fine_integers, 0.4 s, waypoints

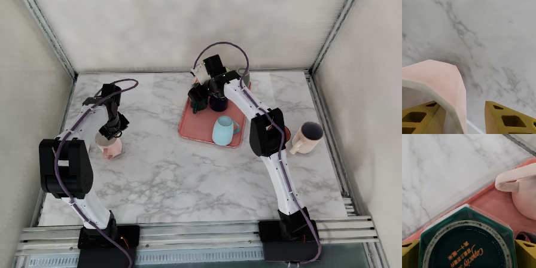R 562 -14 93, 46 42 -79, 67 -74 -1, 72. L 367 313 94, 22 17 -96, 66 -75 2, 30. Camera -152 13 967, 50 -3 -87, -3 -100 1
56185,-1359,9251,-25776,-9894,-8900,7214,36681,31315,9384,-28368,-10757,-4089,2965

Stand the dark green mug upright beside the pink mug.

55713,-640,14332,-25207,-9855,-9734,3122,36401,29931,14641,-28499,-10811,-3757,3016
